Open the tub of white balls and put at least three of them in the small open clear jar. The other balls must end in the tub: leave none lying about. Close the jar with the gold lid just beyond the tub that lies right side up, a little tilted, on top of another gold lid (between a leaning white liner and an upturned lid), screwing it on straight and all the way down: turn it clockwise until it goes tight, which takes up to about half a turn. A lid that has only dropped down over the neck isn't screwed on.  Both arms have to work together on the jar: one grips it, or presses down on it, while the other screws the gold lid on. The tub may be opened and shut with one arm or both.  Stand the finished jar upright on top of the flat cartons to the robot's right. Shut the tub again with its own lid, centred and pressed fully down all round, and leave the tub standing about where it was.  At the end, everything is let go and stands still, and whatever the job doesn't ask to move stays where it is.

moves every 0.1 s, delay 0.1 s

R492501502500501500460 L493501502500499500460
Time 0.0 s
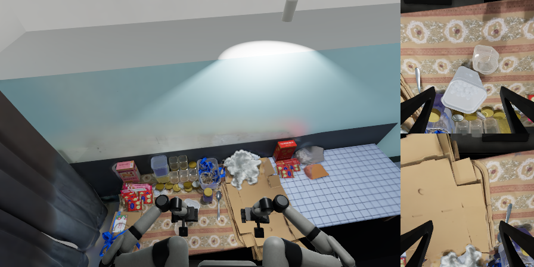C546 R561773346497600499400497503089e621716286 L473774349502600500400502498089e411717290

R484501506501503500460 L485502505500499500460
R466503510500505500460e486517518 L471503510500497500460e494475499
R456502516501507499467e480521526 L460506511499496500464e493471499
R446499521503508500483 L445505516500495503480
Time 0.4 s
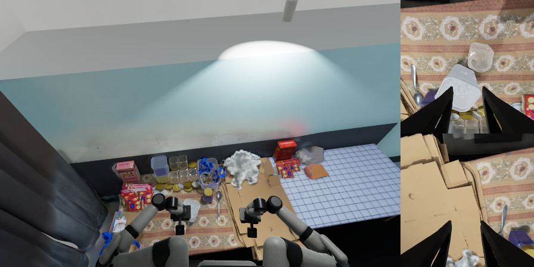C546 R552776346497600496400498508033e617721290 L466775352503600499400503496033e410713289

R441499524503510500495 L443505519500495502493
R437502521501509500500e466505543 L441507518500495501500
R438501524502509499500e462501544 L444507517499495501500
R437498527504510500500 L453505515500495500500
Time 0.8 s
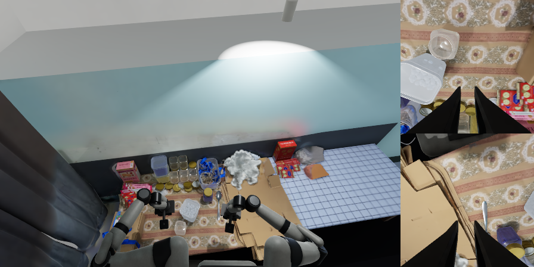C546 R530779353499600496402500522021e604728304 L443777360500600500401500490018e409707289

R434500522503509501500 L462504514501496500500
R434502519501509500500e449502535 L476502510
R436504518501509499500e446498533 L485500508
R442498521503508500500 L495499505
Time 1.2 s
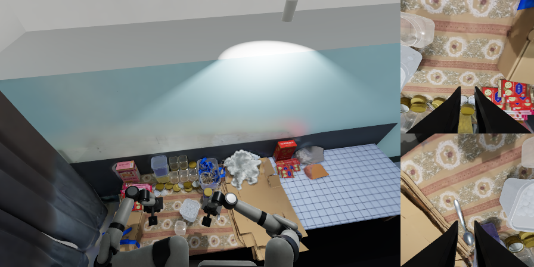C546 R505783361500600496407502536021e587731318 L429778364499600500401499485018e410710291

R446498517502507501500 L498500502
R464509509501504500500e468491515
R478517504501502500500e480487511 Le500494501
R492517504 Le499493502
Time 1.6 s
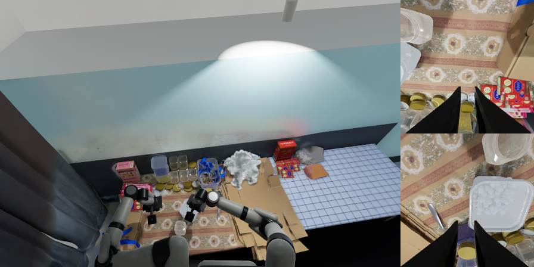C546 R488785367500600499410501544021e571731325 L428778365499600501401500485018e410710291

R498514505
R498507502e498492504
R498503500e499491504
R500499502
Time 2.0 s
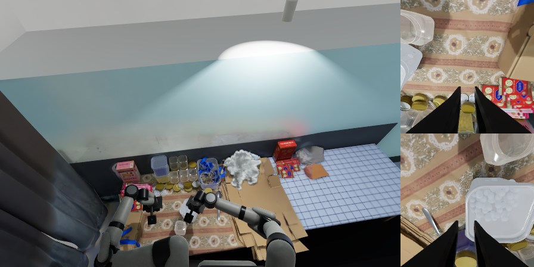C546 R487791367500600499410501544021e569729326 L429778365500600501401500486018e410709292

R500496505
R500497504
R500498503
R499499502
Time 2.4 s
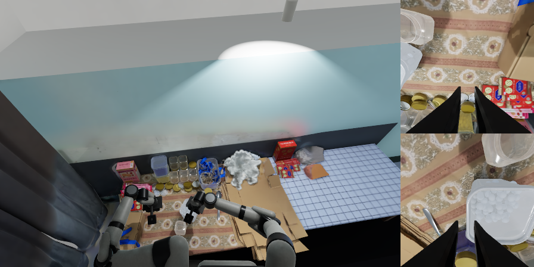C546 R487791367501600499410501544021e569728327 L428778365500600501401500486018e410709292

hold
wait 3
R500505502
R500511503
R500513501
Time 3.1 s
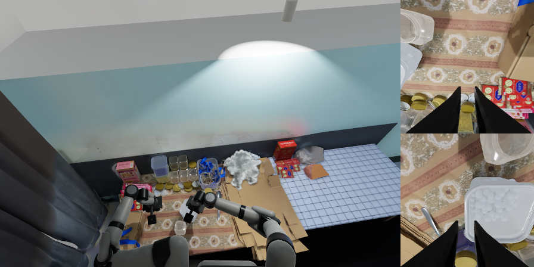C546 R487791368500600499411501545021e568727327 L428778365500600501401500486018e410709292

R499511499e497489505
R499507498499499500479e498488505
R501502498500499499479
R501500499500499500491
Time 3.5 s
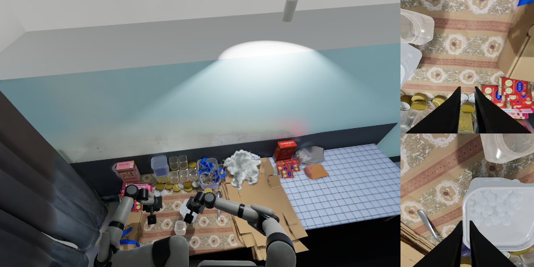C546 R487795369500600499411500545008e567725328 L428778365500600501401500486018e410709292

R501501498500499500493
R500501498499499500493
R500501498499500500493
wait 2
R500491499 L508501502500495500500
R500483499 L516501503500490500500
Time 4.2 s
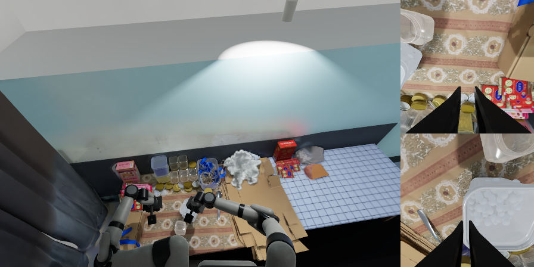C546 R487794369500600499411500545007e568724329 L428778365500600501401500484018e410709292

R509481499 L534501505499484500500
R518483502e518477504 L545502507499478500500
R541493502e532474499 L559503509499472500500
R554498503 L567502511500468500500
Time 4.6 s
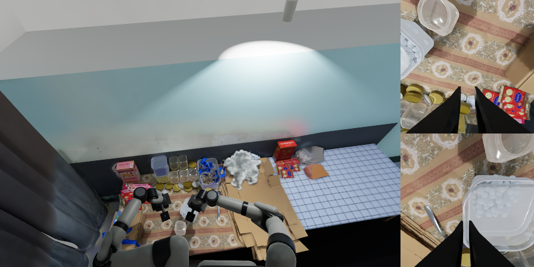C546 R491788368499600499410500545007e573720328 L441779369499600501410499455018e410709292

R564501502 L573504509500468498500e514530514
R567503500 L572502511500468498500e521535521
R569501500 L557500512500474499500
R568499501 L550497514502480498500
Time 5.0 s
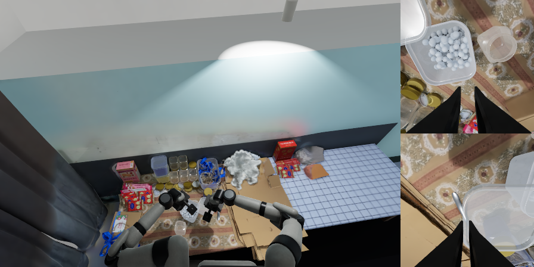C546 R515789368500600498411501545007e590712323 L467783372499600498441498419018e415720296

R559498502 L531512507501489499500e516513516
R552498503 L519525500500495499500e510503511
R534498501 L503523502
R520497500 L500517504
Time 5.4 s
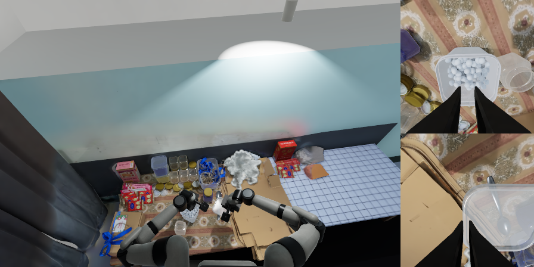C546 R538789368501600498411502545007e602705315 L478789373499600499454499411018e422726301

R507497500 L504508502
R499497500 L504504499e500496503
R498497501 L503502498e499494503
R498497501
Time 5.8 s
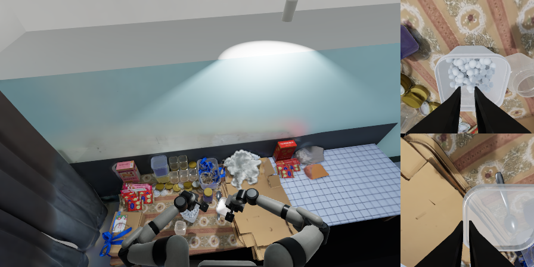C546 R541789368501600498411502545007e604704313 L478792374499600500455500411018e422727302

R498497501 L499498502
R498498500
R498498500
hold
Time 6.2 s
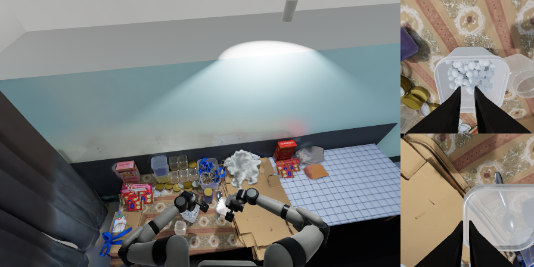C546 R541789368501600499411501545007e604703313 L478792374499600500454500411018e422726302

hold
hold
L500509499
L499519499
L499526497
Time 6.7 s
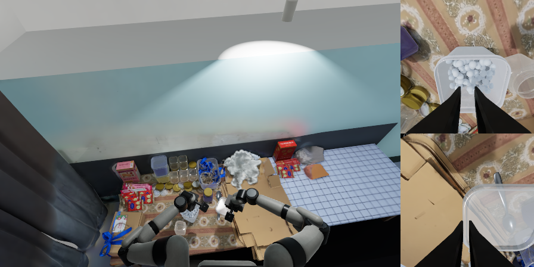C546 R541789368500600499411501545007e604703313 L477794375499600501455500411018e423727302

L501527495e504503502
L504521495e503499504
L502513498
L502501504501501499489
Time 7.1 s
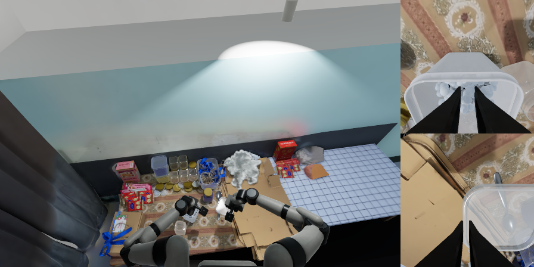C546 R541789368500600499411501545007e604703313 L477804373499600499456499410018e424728302

L502500502500502500489
L502500501500501500494
hold
hold
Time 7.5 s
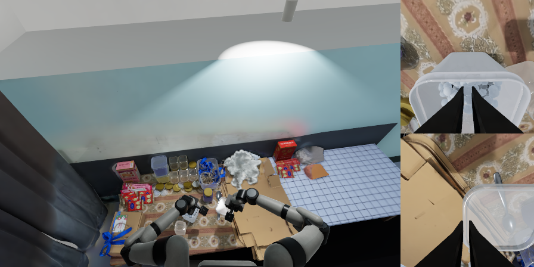C546 R541789368500600499411501545007e604703313 L477804373500600500455499411011e424728303

hold
L501491500500501500504
L500483500
L500468499
L498459499
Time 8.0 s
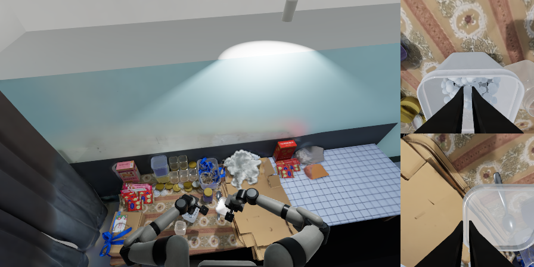C546 R541789368500600499411501545007e604703313 L478800373500600499454500411011e423726303

L490465492e484467496
L483476483e481463490
L472491467
L467498458
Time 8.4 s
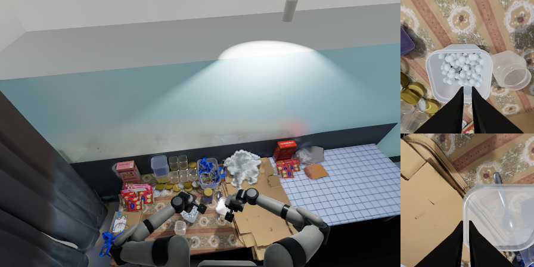C546 R541789368500600499411501545007e604703313 L474787369500600501454501411011e417714300

L466504455
L469507459
L482514473
L491523482
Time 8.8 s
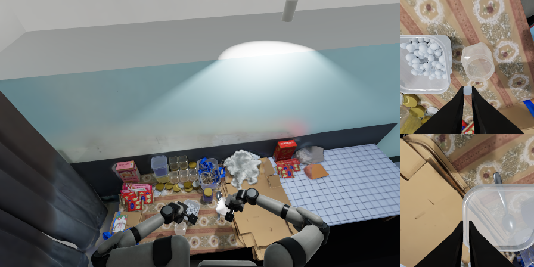C546 R541789368500600499411501545007e604703313 L462788356499600501455501411011e410700291

L500524490e503505502
L500521494e503505505
L502506503
L502497509503501500500
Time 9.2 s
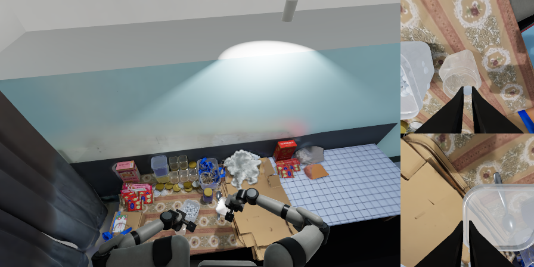C546 R541789368500600499411501545007e604703313 L461797350500600497455498411011e411701290

L500499502
hold
hold
L500508501
L500517502
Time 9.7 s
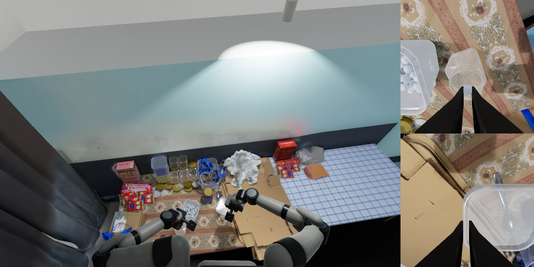C546 R541789368500600499411501545007e604703313 L461796352500600499455499411011e411701291

L501520500
L504519497
L503511498499500499514
L502505498500500499509
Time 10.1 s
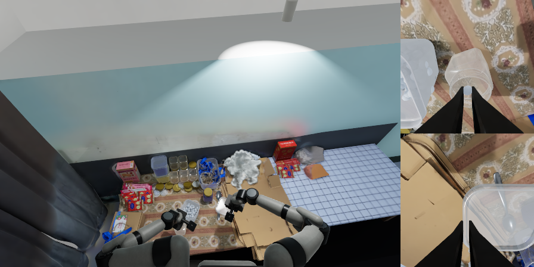C546 R541789368500600499411501545007e604703313 L460802353499600500455500411012e412705292

L501502498500500499506
L501502497
L501502497
L501502497
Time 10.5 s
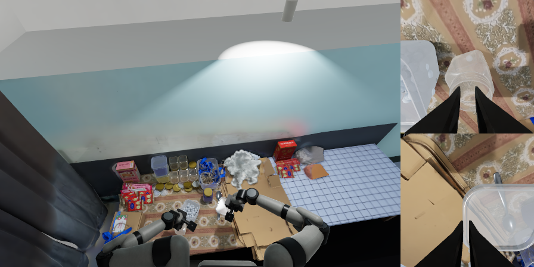C546 R541789368500600499411501545007e604703313 L461803353500600501455501411020e412706292

L501493497
L501485497
L500470500
L500458505
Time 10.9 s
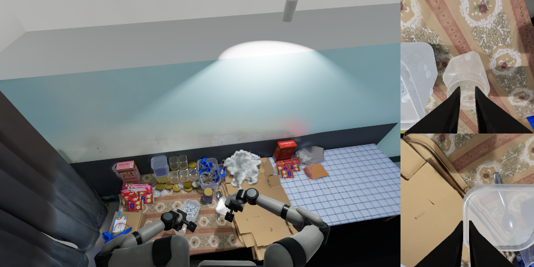C546 R541789368500600499411501545007e604703313 L461800351501600499455500411020e411704291

L503463516
L507475526
L519488537e511517526
L525495546e517527534
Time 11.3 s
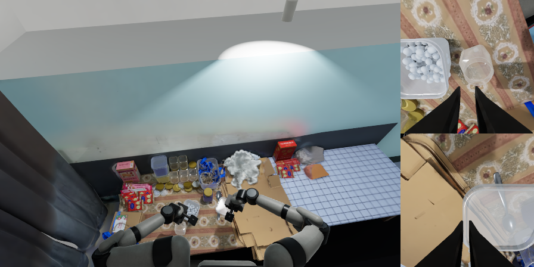C546 R541789368500600499411501545007e604703313 L464789358500600500454500411020e412701293

L525499546
L524503538
L513514521
L505523511
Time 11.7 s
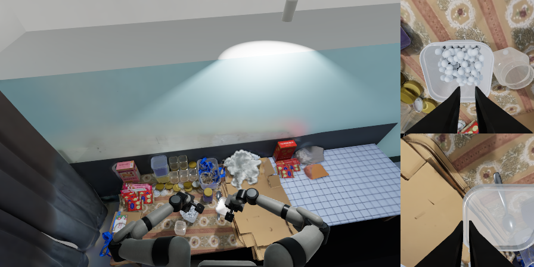C546 R541789368500600499411501545007e604703313 L473791372501600500455500411020e418711304

L502522503
L501520499
L503508500
L501503500
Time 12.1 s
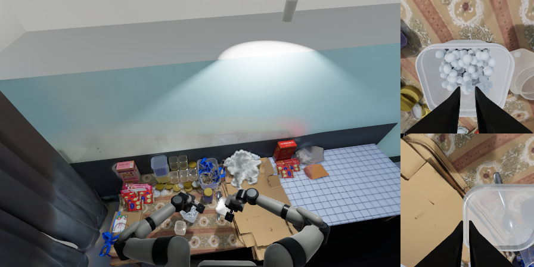C546 R541789368500600499411501545007e604703313 L473798374500600500455500411020e421716305

hold
hold
L501508500
L502515499
L502517497
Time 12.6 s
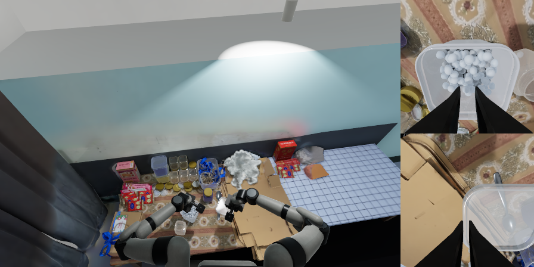C546 R541789368500600499411501545007e604703313 L473799375500600501455501411020e421717306

L502514496
L501506500500500500487
L501502500500500500487
L501500500500500500495
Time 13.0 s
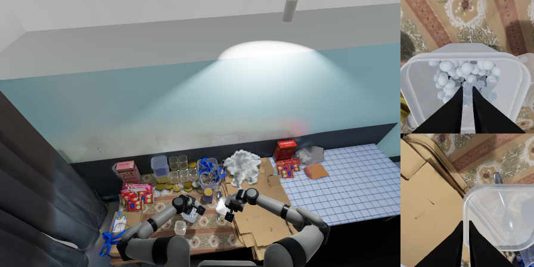C546 R541789368500600499411501545007e604703313 L473803374500600500455500411012e422719306

hold
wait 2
L500492500
L500484500
L500470499
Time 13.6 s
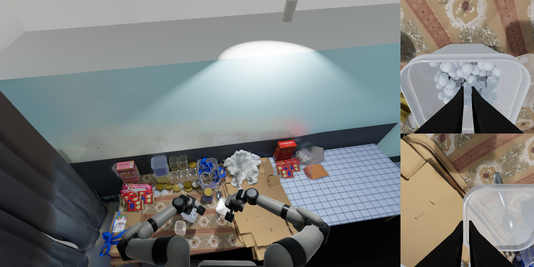C546 R541789368500600499411501545007e604703313 L473803374501600500455501411010e422719305

L498458500
L492463492
L487473484
L477487469
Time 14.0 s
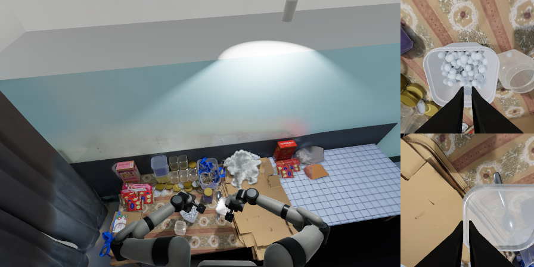C546 R541789368500600499411501545007e604703313 L473790371501600500454501411010e418710303

L473495459
L474501457
L476505460
L485512476
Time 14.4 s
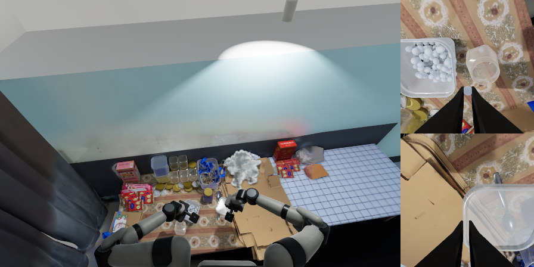C546 R541789368500600499411501545007e604703313 L464788357500600501454501411010e412699294

L493520486
L499521494
L500518497
L501509500
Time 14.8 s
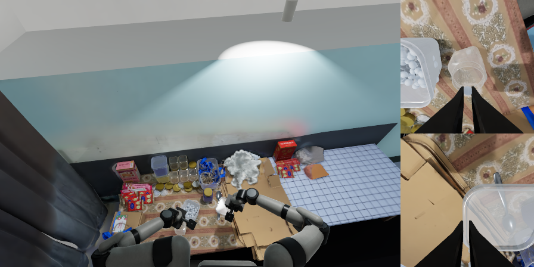C546 R541789368500600499411501545007e604703313 L461795352500600500455500411010e411698291

L502503499e502499503
Le502496503
L500497503
L500496507
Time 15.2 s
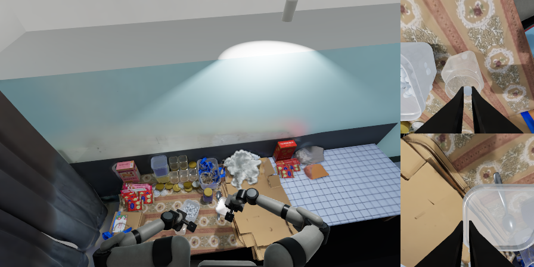C546 R541789368500600499411501545007e604703313 L461797350500600499455499411010e412699292

L500498504
L500499502
hold
hold
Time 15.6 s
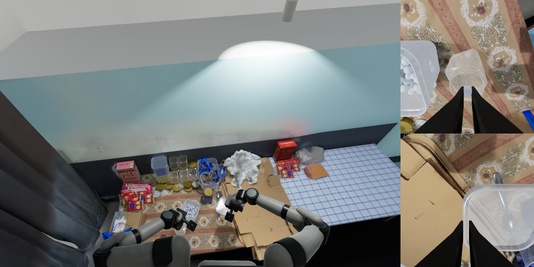C546 R541789368500600499411501545007e604703313 L461797351500600500455500411010e412700292

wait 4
L500508500
L499517501
L500520500
L501519497
L502511498499501500510
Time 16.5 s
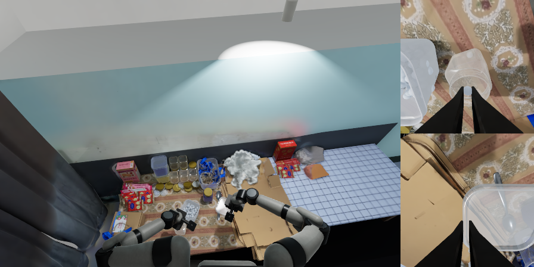C546 R541789368500600499411501545007e604703313 L461802353500600500455500411010e412702293

L500505498499500500510
L500502498500500501507
L499501498
L500501497
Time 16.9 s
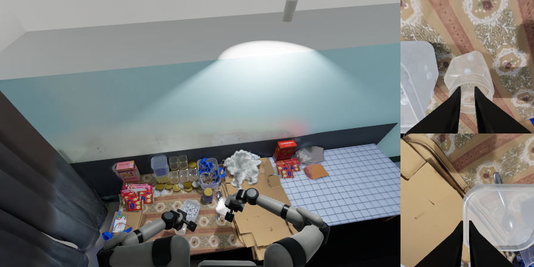C546 R541789368500600499411501545007e604703313 L461803353500600500455500411018e413704293

L500502497
L499492497
L499482499
L500467501
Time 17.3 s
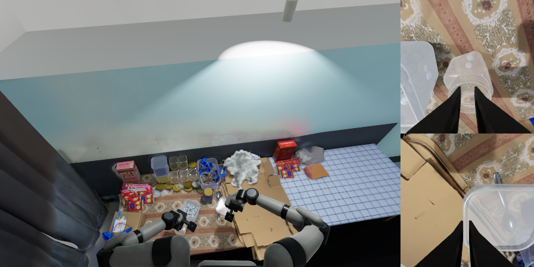C546 R541789368500600499411501545007e604703313 L461802352500600500455500411018e412703293

L500458505
L506465518
L511478531
L523491544
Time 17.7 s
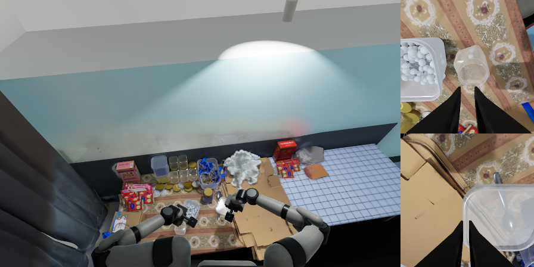C546 R541789368500600499411501545007e604703313 L463790356499600500454500411018e413698294

L530496552
L530499551
L527501543
L517514525
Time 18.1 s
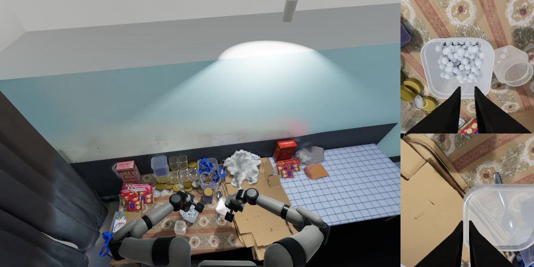C546 R541789368500600499411501545007e604703313 L473789374500600500455500410018e419710305

L509524513
L504524504
L502522500
L503510500
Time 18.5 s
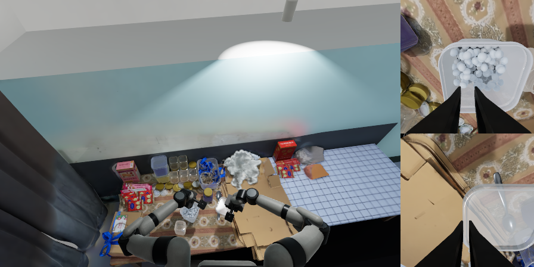C546 R541789368500600499411501545007e604703313 L475797379499600500456500410018e424717309

L502503500
hold
hold
L501507500
L501513500
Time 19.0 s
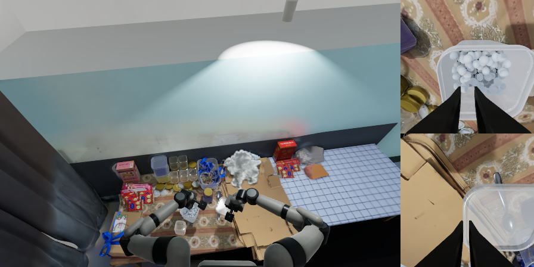C546 R541789368500600499411501545007e604703313 L475798380499600500455500410018e425718309

L501516498
L502514498
L502508499499501499489
L501503499499501499489
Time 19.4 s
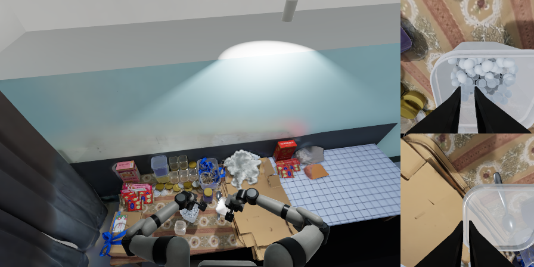C546 R541789368500600499411501545007e604703313 L475803380499600500455500411016e426720310

L500501499500500500494
hold
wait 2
L500491500500500500504
L500482500
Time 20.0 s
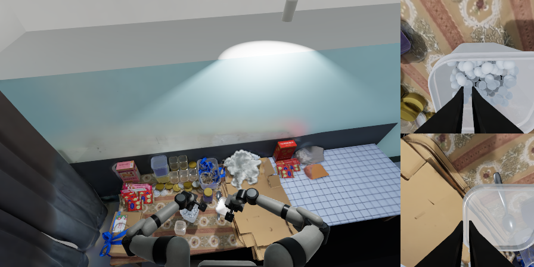C546 R541789368500600499411501545007e604703313 L476803379500600500454500411011e425720310

L499468499
L497456500
L490464489
L484476479
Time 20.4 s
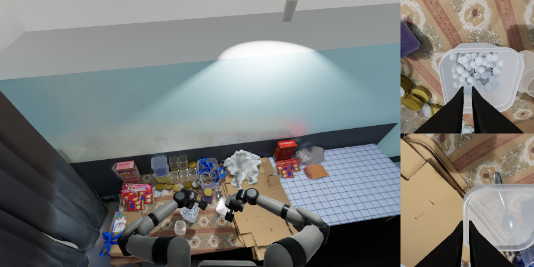C546 R541789368500600499411501545007e604703313 L476792378501600500454500411011e422714308

L474490461
L470498449
L470503448
L471504454
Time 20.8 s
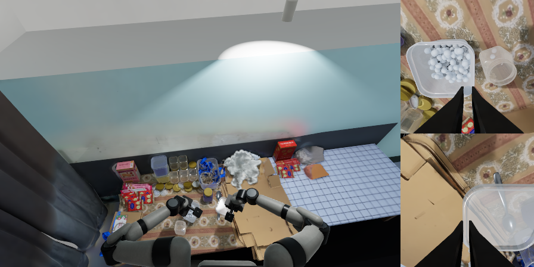C546 R541789368500600499411501545007e604703313 L468788363500600501454501411011e414703298

L481511471
L490520482
L497522492
L499519496
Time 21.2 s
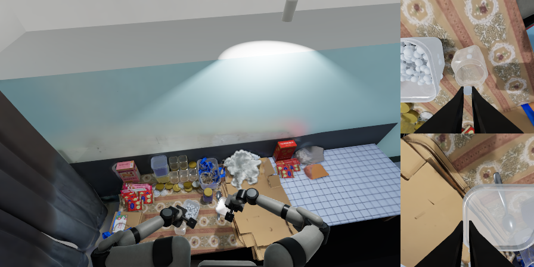C546 R541789368500600499411501545007e604703313 L461793353500600500455500411011e411697292

L501510500
L502504499
hold
hold
